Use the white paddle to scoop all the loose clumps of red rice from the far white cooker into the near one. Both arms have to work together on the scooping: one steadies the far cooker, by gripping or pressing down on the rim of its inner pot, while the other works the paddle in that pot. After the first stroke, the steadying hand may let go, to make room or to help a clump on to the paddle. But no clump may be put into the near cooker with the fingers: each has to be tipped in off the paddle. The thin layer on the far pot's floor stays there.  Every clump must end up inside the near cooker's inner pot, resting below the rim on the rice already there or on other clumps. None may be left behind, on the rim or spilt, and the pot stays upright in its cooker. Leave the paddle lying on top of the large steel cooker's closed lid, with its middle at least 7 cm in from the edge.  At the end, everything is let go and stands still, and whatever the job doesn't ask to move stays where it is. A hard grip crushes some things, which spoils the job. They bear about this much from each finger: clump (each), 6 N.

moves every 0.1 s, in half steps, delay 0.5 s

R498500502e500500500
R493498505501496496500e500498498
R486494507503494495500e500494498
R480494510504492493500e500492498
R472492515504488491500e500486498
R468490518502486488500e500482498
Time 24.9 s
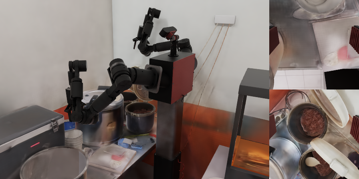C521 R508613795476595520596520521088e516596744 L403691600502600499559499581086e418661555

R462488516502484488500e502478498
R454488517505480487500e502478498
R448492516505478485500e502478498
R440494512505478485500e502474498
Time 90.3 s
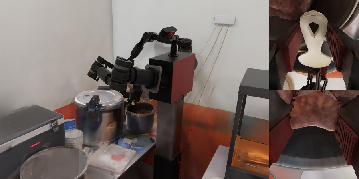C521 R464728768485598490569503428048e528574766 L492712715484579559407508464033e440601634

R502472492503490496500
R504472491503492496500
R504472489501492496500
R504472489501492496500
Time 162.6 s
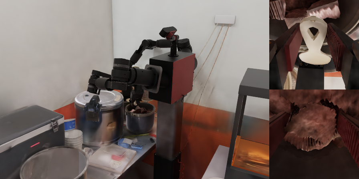C521 R485746767509599488595495532061e525591769 L497711713489577563406513468032e434622626

R500502500 L495502503502500500490
L496502501
R500502500 L496502501502498500490
L495500503
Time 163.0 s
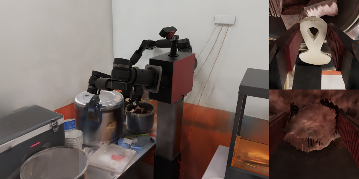C521 R485747767509599488595495532061e525592769 L495711714487576564407512466032e434623626

R500502500 L496502501502500502490
L495502503e501514496
L495502503502498500490e501516494
R500502500 L498502502
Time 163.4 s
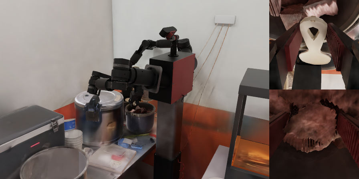C521 R485747767509599488595495532061e525592769 L495712715487575565407513467032e434623626

L498502502502500500490
L495502503502500502490
hold
hold
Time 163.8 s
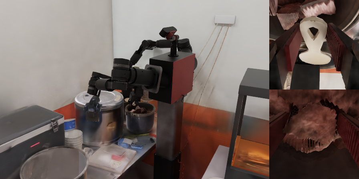C521 R485747767509599488595495532061e525592769 L494712715486574566407512466032e434625626

hold
hold
R500500500500500500489
R500500500500500500489
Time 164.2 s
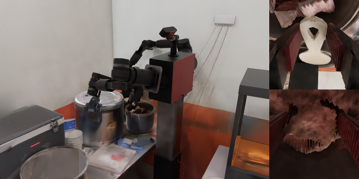C521 R485747767509599488595495532061e525592769 L493712716485573566407512465032e434626625

R500500500500500500491
hold
hold
hold
R500488500
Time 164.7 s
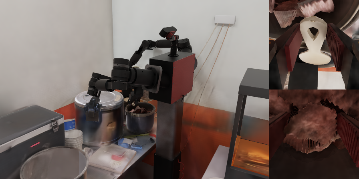C521 R485747767509599488595495532054e525592769 L493713716484573566407512465032e434626625

R500476502
R498480500
R498490502
hold
hold
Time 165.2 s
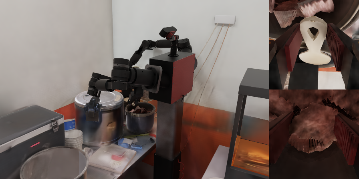C521 R485747766509599488595496532049e525592769 L493713716484573566407512465032e434626625

hold
R500488502
R500476502
R498470502
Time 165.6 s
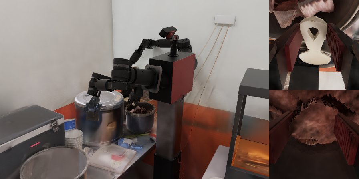C521 R484744766508599487595496532049e526589769 L493712716484573566407512465032e434626625

R497470504
R497470504
R498476502
R497476504
R497474505
